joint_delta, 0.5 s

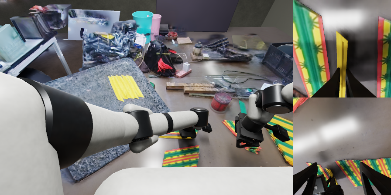R joints -95 41 -135 -90 -120 -18 19, 341 -298 171, 0 -1 -100, -94 35 0, 63. L joints -28 -18 -72 -49 -27 57 -52, 438 -130 17, 0 1 -100, -100 4 0, 8. Torso joints 678. Base. Camera 62 59 684, 70 0 -71, 0 -100 0

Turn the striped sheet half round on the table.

R500500500500500500500501 L505500503500500499499528 B500500500
